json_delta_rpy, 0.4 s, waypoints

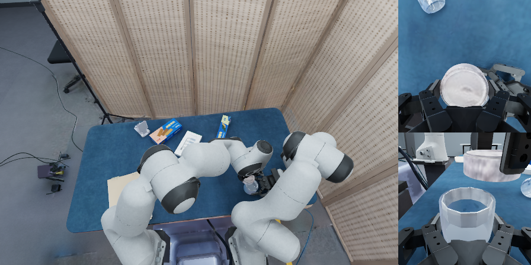R 266 -320 23, -14 95 -28, 99 14 -1, 70. L 296 -291 110, -1 2 -100, 32 -95 -2, 68. Camera -106 -13 1163, 56 -2 -83, -4 -100 -1

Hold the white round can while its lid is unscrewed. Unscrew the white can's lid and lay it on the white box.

{"right": {"position": {"x": -1.4, "y": 6.7, "z": 6.2}, "rotation": {"roll": 0.0, "pitch": 0.0, "yaw": 0.9}, "grip": 0.35}, "left": {"position": {"x": 41.9, "y": 75.5, "z": 14.5}, "rotation": {"roll": -0.6, "pitch": -0.2, "yaw": -10.3}, "grip": 0.33}}
